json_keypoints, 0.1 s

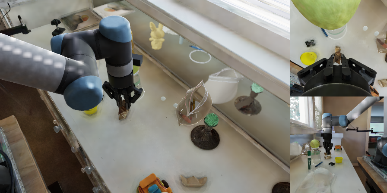R 468 -24 58, 0 0 -100, 61 -79 0, 19. Camera 235 -464 629, 40 55 -74, 81 -59 0
{"arm": {"points": [467.3, -24.8, 178.3, 455.8, -9.0, 58.3, 479.7, -39.8, 58.3]}}

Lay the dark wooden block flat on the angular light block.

{"arm": {"points": [467.4, -24.8, 172.1, 461.6, -16.4, 52.1, 474.0, -32.4, 52.1]}}
